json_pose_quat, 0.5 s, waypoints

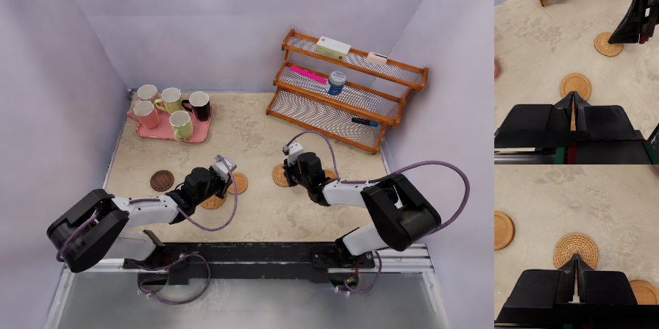R 306 -145 25, 70 37 -62, 46 -89 0, 0. L 256 69 65, 65 -61 -45, -68 -73 0, 0. Camera -109 11 851, 48 -1 -88, 0 -100 0
{"right": {"position": [0.306, -0.145, 0.025], "rotation": [0.106, -0.873, -0.213, -0.425], "gripper": 0.000}, "left": {"position": [0.256, 0.069, 0.065], "rotation": [0.192, 0.792, -0.312, 0.488], "gripper": 0.000}}

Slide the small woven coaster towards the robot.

{"right": {"position": [0.269, -0.178, 0.016], "rotation": [0.083, -0.905, -0.201, -0.365]}, "left": {"position": [0.256, 0.068, 0.065], "rotation": [0.193, 0.792, -0.312, 0.488]}}
